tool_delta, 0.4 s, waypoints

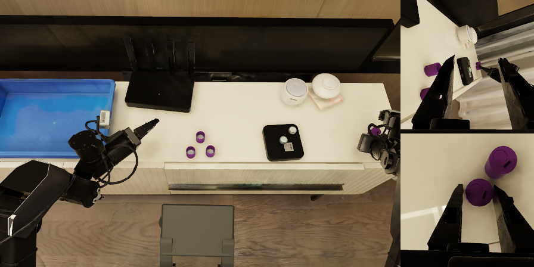R 521 820 387, 16 76 64, 97 -1 -23, 27. L -111 710 374, 73 5 68, 28 -93 -23, 41. Camera 854, 2 90 44, 100 -2 0

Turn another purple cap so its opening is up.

R523489466511497520493 L501501500500500500501
